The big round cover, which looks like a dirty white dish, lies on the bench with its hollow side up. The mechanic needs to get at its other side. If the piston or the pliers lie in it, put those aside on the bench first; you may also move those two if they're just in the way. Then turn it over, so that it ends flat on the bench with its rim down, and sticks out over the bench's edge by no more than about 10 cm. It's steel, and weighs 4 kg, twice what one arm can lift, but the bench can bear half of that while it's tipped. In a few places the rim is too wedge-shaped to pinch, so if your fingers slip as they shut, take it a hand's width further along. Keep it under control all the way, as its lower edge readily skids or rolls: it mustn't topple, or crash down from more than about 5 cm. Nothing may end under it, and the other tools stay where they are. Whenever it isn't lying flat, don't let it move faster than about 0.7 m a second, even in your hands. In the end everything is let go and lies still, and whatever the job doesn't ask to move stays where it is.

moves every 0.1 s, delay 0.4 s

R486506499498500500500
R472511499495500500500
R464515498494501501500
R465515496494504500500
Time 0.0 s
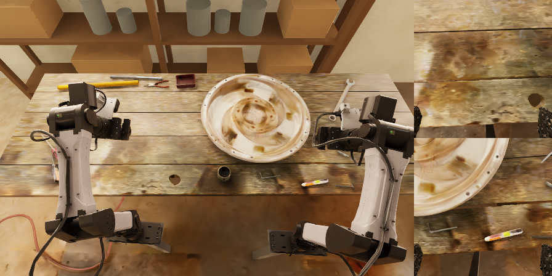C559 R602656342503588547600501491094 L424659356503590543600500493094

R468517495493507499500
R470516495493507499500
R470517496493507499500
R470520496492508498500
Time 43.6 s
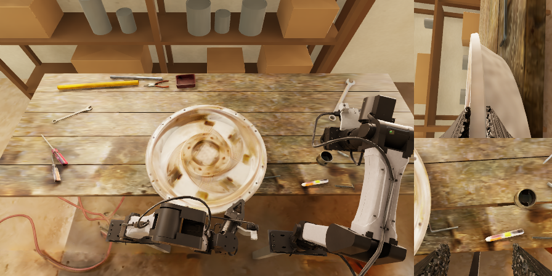C559 R601656342503588547600501492051 L536717311549510586503599487014

L500494501
L500494501
L500494501
L500494501
L500494501
L500495501
L500495501
L500495501
L500495500
L500495501
L500495501
L498476502
L495457504
L490450503
L486445502
L488448503500499497490
L491452505499499496490
L496455508498499495490
L500454511498500494490
L505452515497500494490
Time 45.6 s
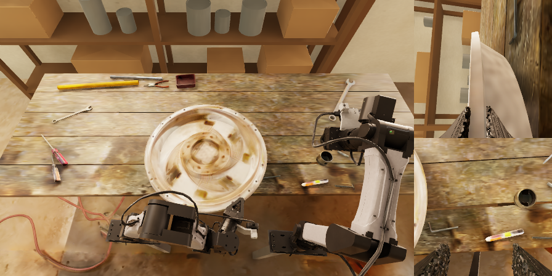C559 R601656342503588547600501492051 L534711311549511587503599485014

L509449520497501493490
L515443526495501492490
L518438531495501491490
L519432538494498491490
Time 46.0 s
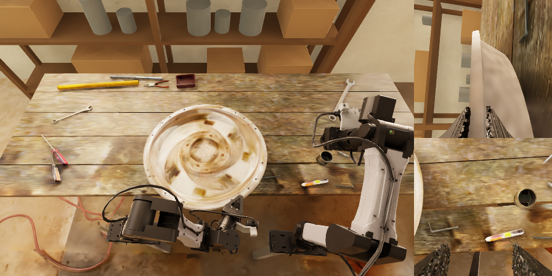C559 R601656342503588547600501492051 L533705312549514586503598482014

L518428544494495491490
L511438536496496492490
L506431542494494491490
L504424548493492490490
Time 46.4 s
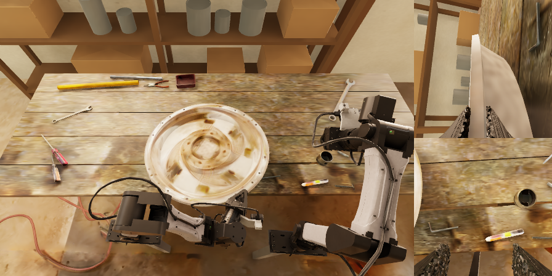C559 R601656342503588547600501492051 L538698316550518585507597476014

L502428544494492490490
L496436537497493489490
L490435540496493489490
L488427548493491489490
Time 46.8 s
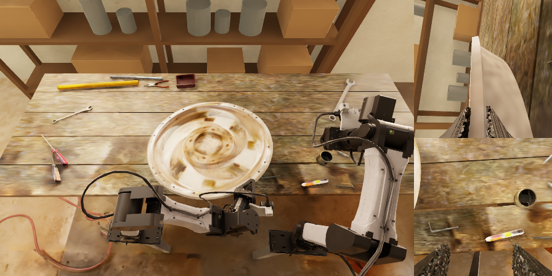C559 R601656342503588547600501492051 L543690323545523586510595470014

L487427546494491487490
L484433540498491486490
L479435543497490487490
L476429550493490487490
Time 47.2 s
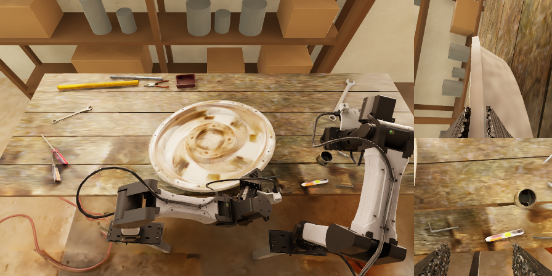C559 R601656342503588547600501492051 L547682329542528587515592464014

L476430548494490486490
L476438541498489486490
L470441543498488486490
L466436549494488487490
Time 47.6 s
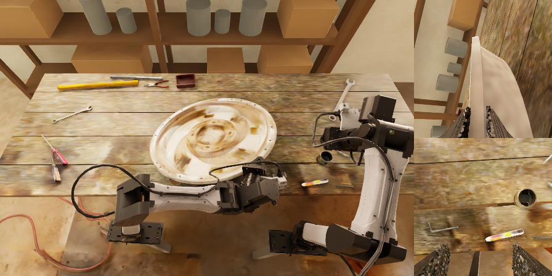C559 R601656342503588547600501492051 L548672336539532586521588458014

L467440545495488487490
L469448539499487487490
L461450538498487487490
L455445542495488487490
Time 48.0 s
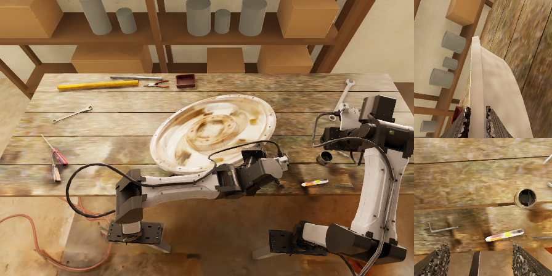C559 R601656342503588547600501492051 L547661344538536585529583452014

L457448540495488488490
L446441545495486483490
L453455534498486487490
L447453535496487486490
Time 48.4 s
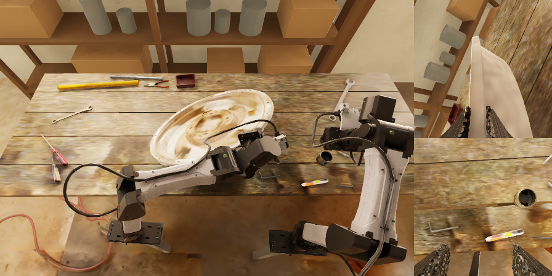C559 R601656342503588547600501492051 L544652352537539584538577448014

L437450535495488485490
L444458529496490487490
L437454529496489485490
L428452527495489483490
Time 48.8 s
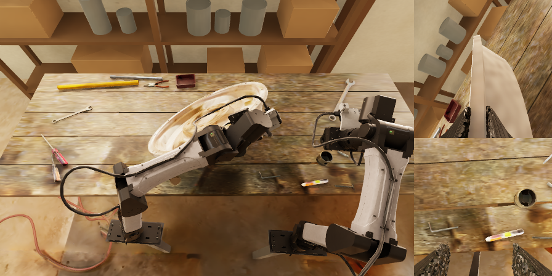C559 R601656342503588547600501492051 L537640361536541584549568445014

L434458522496490486490
L426455520496489483490
L439465513498490487490
L435465512497490486490
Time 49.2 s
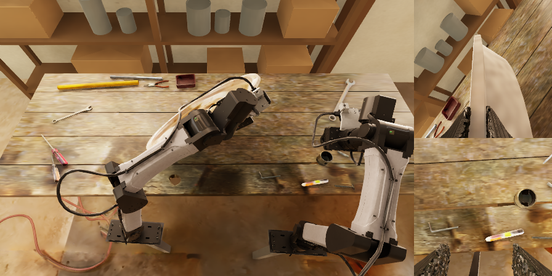C559 R601656342503588547600501492051 L529632368538543582557559443014

L427462514498488484490
L432465514499487486490
L426462516499485484490
L437469514500485488490
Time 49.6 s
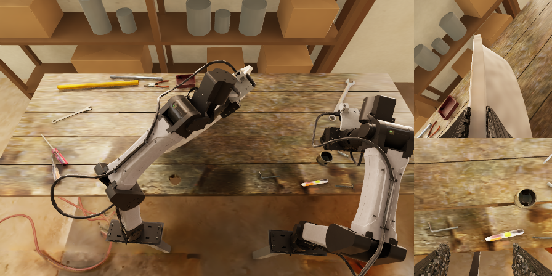C559 R601656342503588547600501492051 L520625373542544579561551439014

L446474513501486490490
L442474513501486489490
L433472514500485487490
L435473513500485487490
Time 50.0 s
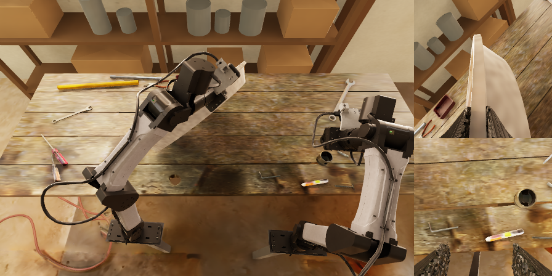C559 R601656342503588547600501492051 L511620375547543577565542437014

L429471514500484486490
L440477513500484489490
L438478514500485488490
L434478514500485487490
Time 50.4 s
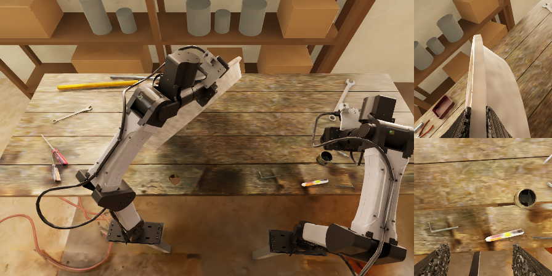C559 R601656342503588547600501492051 L505617376550541576568537436014

L428478515499485485490
L438481513500485487490
L439484513499485487490
L439486513499485487490
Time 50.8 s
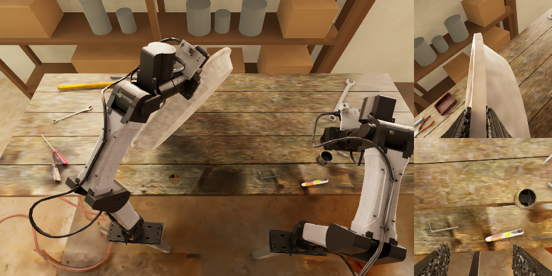C559 R601656342503588547600501492051 L494612379550538578573529438014

L436486514499486486490
L447489512499487488490
L448491513499486488490
L448493513499487487490
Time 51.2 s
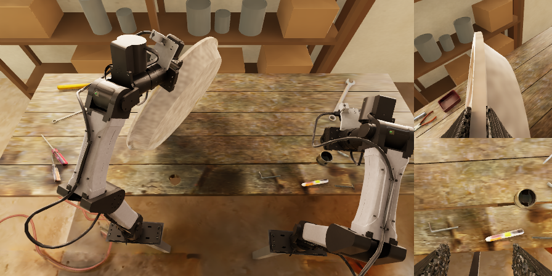C559 R601656342503588547600501492051 L481607382549534580580518443014

L446493512499488487490
L453495511499489488490
L459497510499489490490
L467499508499491491490
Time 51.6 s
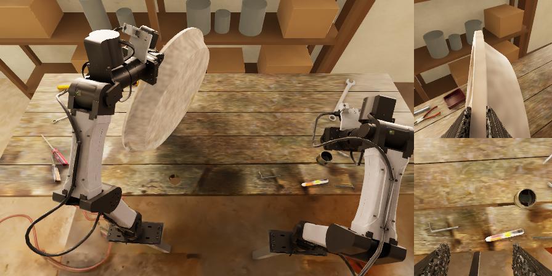C559 R601656342503588547600501492051 L468604386546531583586508449014

L472500506500494493490
L476500504500495494490
L480501504500497495490
L484501503500498496490
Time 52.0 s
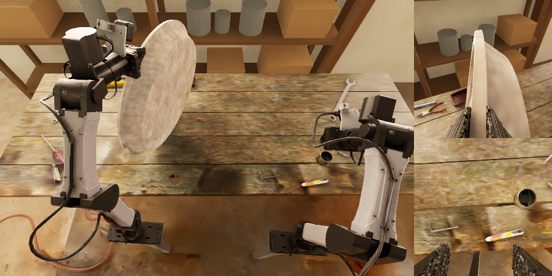C559 R601656342503588547600501492051 L455602389540528587591497459014

L487501503500499496490
L488501503500499497490
L489501503501500497490
L490500503501500497490
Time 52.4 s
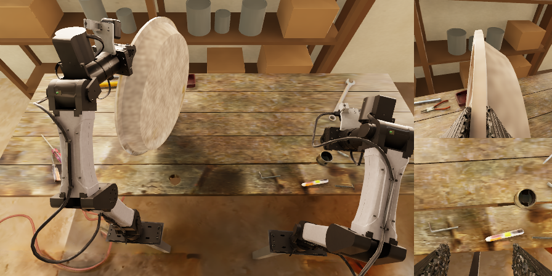C559 R601656342503588547600501492051 L448602391535526590594491466014

L493500503501501498490
L497500502501502498490
L499500502501503499490
L500500502501503499490
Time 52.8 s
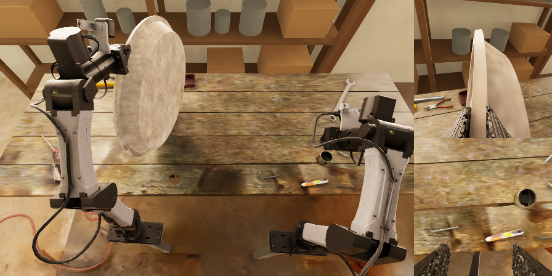C559 R601656342503588547600501492051 L444602391533526591595488470014

L500500502502503499490
L500500502501503499490
L501500502501503499490
L503500501501503500490
L504500501501503500490
L504500501501503500490
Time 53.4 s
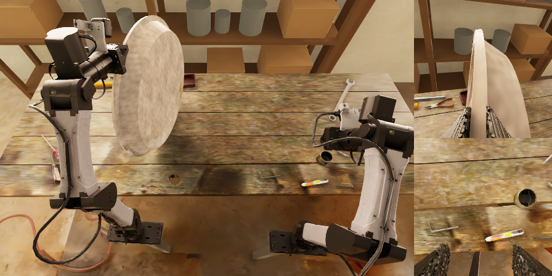C559 R601656342503588547600501492051 L443602392531526591595486471014

L505500500501503500490
L505500499500503500490
L505501498
L504501497
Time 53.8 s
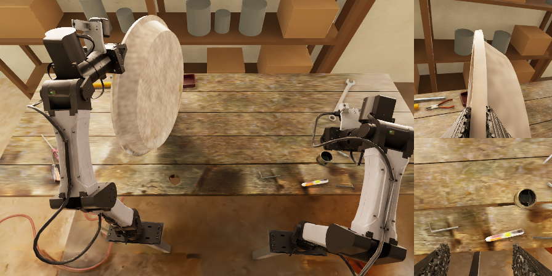C559 R601656342503588547600501492051 L442602392532525591595486471014

L503501498
L502501498
L502501498
L501501498
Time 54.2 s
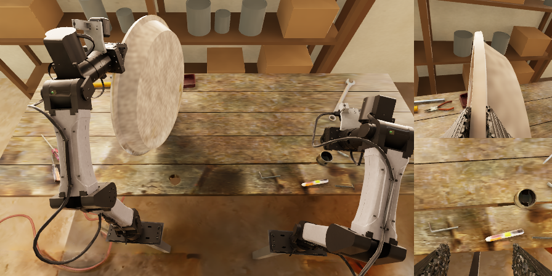C559 R601656342503588547600501492051 L442602393532525591594486470014

hold
hold
L485501502498495496490
L470502506497490492490
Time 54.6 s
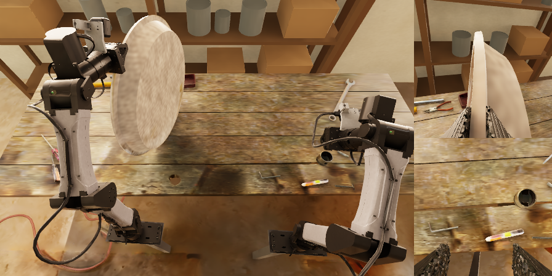C559 R601656342503588547600501492051 L443602392534524591594487469014

L465502507497488490490
L455504510496485487490
L449505512496484486490
L453505512496485486490
L454507512497487486490
L457507512498489487490
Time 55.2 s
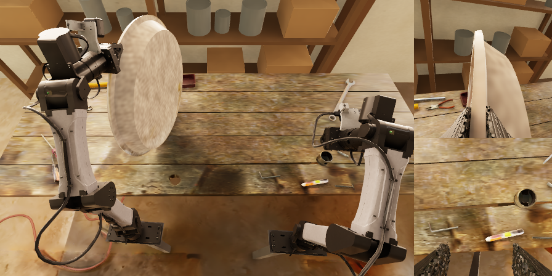C559 R601656342503588547600501492051 L437602392531525592595483473014

L465506512499493489490
L466507511499496489490
L468506511500498490490
L476504510502501492490
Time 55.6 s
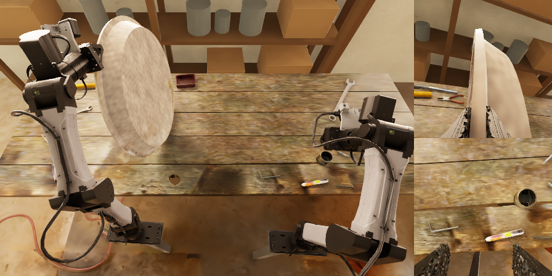C559 R601656342503588547600501492051 L421605394518527595594468491014

L479503510503504492490
L481503511504506492490
L487501511505509492490
L487501512505509492490
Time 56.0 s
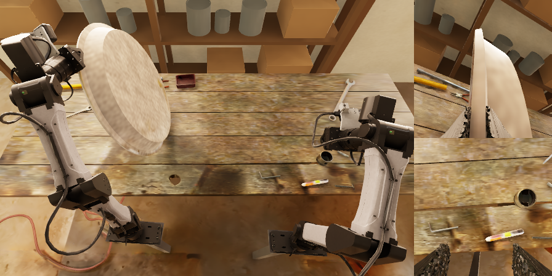C559 R601656342503588547600501492051 L403610396506531595589455509014

L488500513507511492490
L495496514508513493490
L495496515509514493490
L495496515510514493490
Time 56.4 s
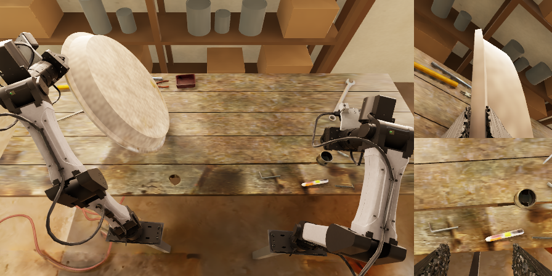C559 R601656342503588547600501492051 L389616396500535594582446520014

L501492515511515494490
L502492515511516494490
L502491515512516494490
L505489515513516495490
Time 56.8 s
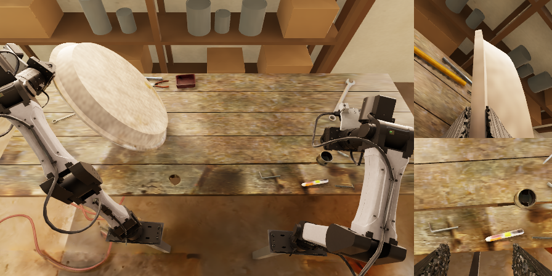C559 R601656342503588547600501492051 L375624396498538592573437528014

L504490514513516494490
L504490512513515494490
L508486512514516495490
L507489508514514494490
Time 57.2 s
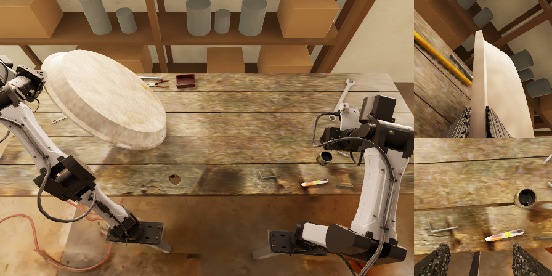C559 R601656342503588547600501492051 L363632396499540592564430532014

L506491505514513493490
L509487505514513494490
L512487502514513494490
L513488497515512494490
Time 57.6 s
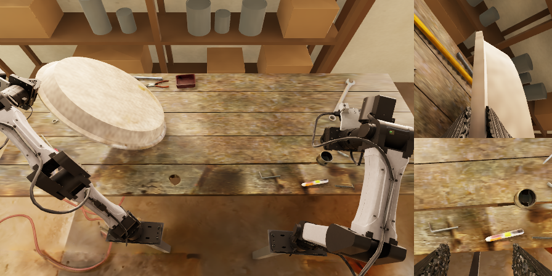C559 R601656342503588547600501492051 L354640395501541591555424534014

L515486496514512495490
L522486490514510494490
L530480487515510495490
L536473488516511498490
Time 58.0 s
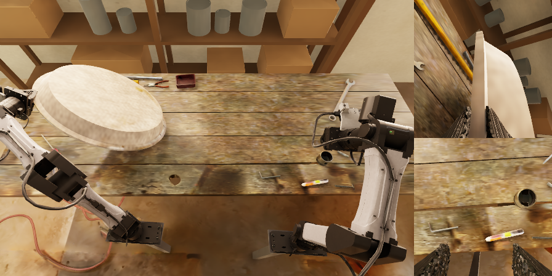C559 R601656342503588547600501492051 L346650391502540592546418535014

L545468487516511498490
L551465486516510498490
L553461489516511499490
L555463489516512498490
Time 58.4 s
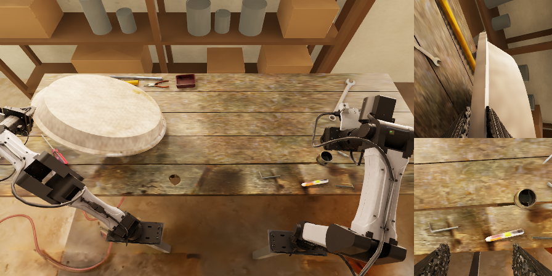C559 R601656342503588547600501492051 L338665383500539592534413536014

L556467490516512498490
L556469491516513497490
L558473492516513495490
L560477493516513495490
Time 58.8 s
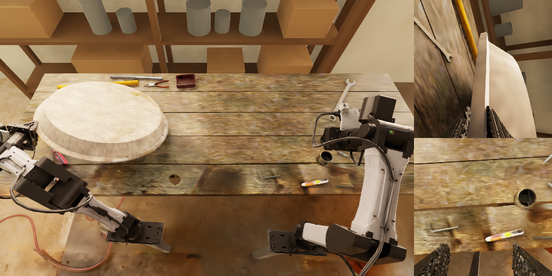C559 R601656342503588547600501492051 L340673374495536593527411536014

L561476496516514495490
L563479498516515495490
L564482501515516495490
L563482504515517495490
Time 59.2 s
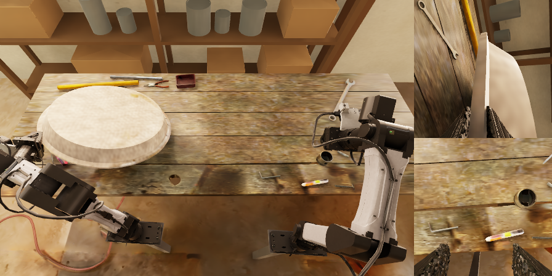C559 R601656342503588547600501492051 L344678365489532594522408534014

L564487506514517495490
L566492508514518495490
L565493510513519495490
L565498514513520495490
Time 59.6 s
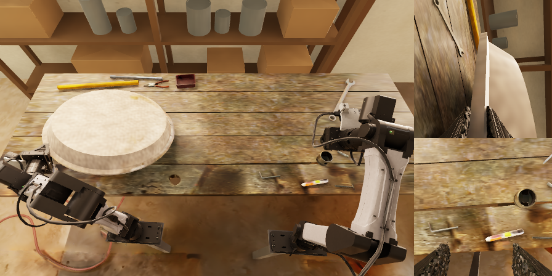C559 R601656342503588547600501492051 L349684355482528594517406531014

L563500518513522495490
L562503519513523495490
L556494522512524496490
L550493524511526497490
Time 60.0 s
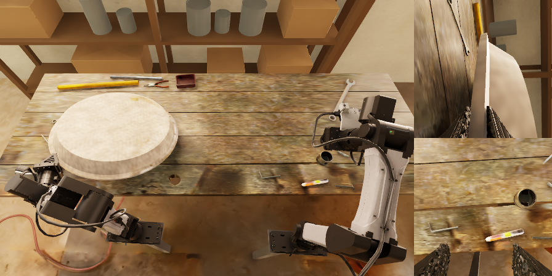C559 R601656342503588547600501492051 L355691349475525594513405528014

L545496526511527496490
L543499525511527496490
L544499524511527496490
L545497524510527496490
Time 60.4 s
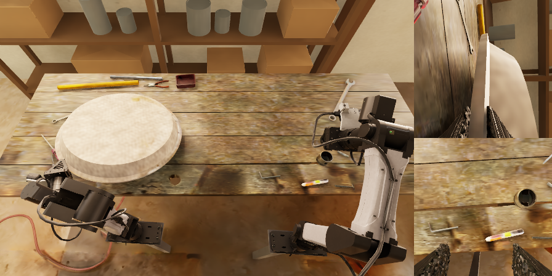C559 R601656342503588547600501492051 L360697346471522593510404526015

L545495524510527496490
L545494524509527497490
L545495523509527496490
L546496523509527496490
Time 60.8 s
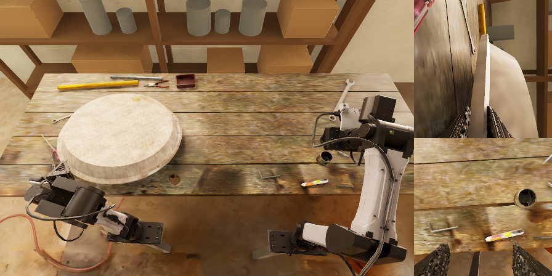C559 R601656342503588547600501492051 L359701346471520594509403523015

L546494523509527497490
L547492523508527497490
L547489523508527497490
L547489523508527497490
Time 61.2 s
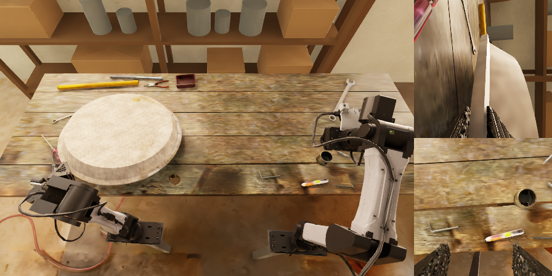C559 R601656342503588547600501492051 L358703346472519594509403522015

L547489523508527497490
L547488523508527497490
L547488523508527497490
L547488523508527497490
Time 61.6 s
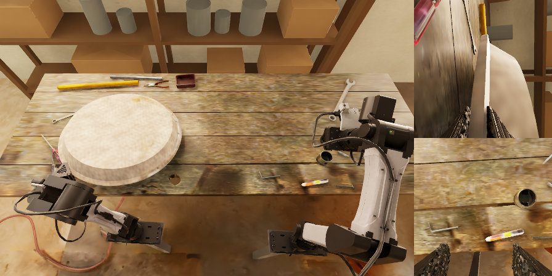C559 R601656342503588547600501492051 L358704346472518594508403521015

L548488523507527497490
L547488523508527497490
L547488523508527497490
L547488523508527497490
L547488523508527497490
L547488523507527497490
L500500500500500500490
hold
L502500502
L502497503
L502495504501503502490
L502495504501503502490
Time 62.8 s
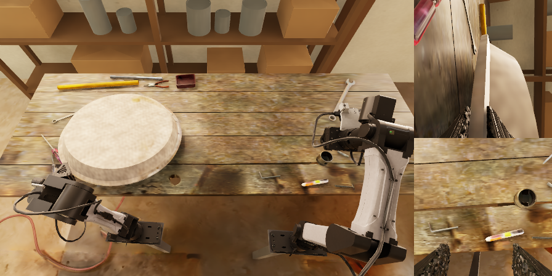C559 R601656342503588547600501492051 L358705346472518594508403521015

L509495500502504503490
L516496495503506504490
L525499490504508503490
L534500488505510502490
L536501485506513501490
L535500485507515501490
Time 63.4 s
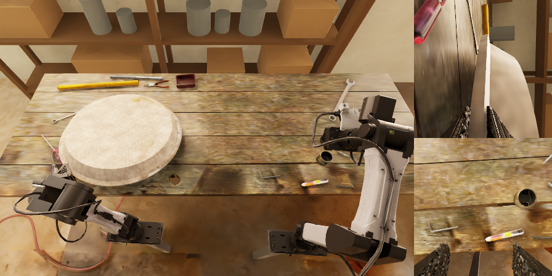C559 R601656342503588547600501492051 L359706345471519594506403522015

L529496489507515501490
L500500500500500500490
L500500500
L498500501
